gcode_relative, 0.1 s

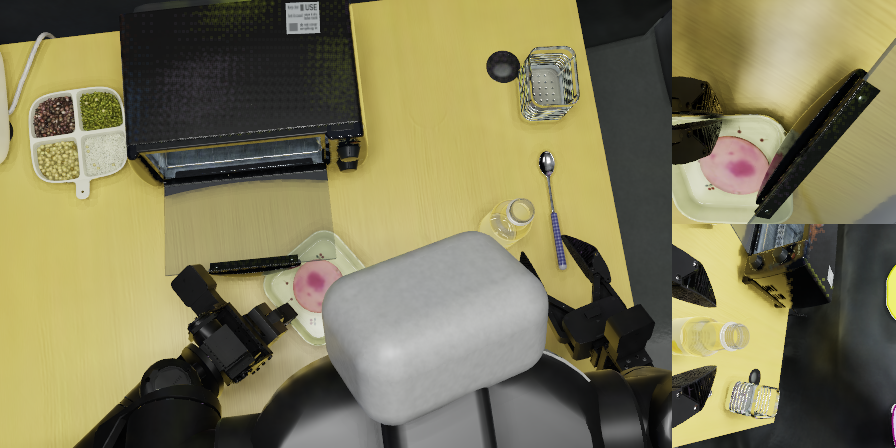R 215 -242 212, 88 23 -42, 26 -97 0, 59. L 175 141 24, 21 -31 -93, 52 -77 37, 3. Camera 82 71 1339, 18 -2 -98, -12 -99 0

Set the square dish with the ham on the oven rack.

T1 G91 G1 X0.0 Y0.0 Z0.0 A0.0 B0.0 C0.0 S59.7
T2 G91 G1 X-4.8 Y3.8 Z-0.4 A0.0 B0.1 C1.5 S0.0
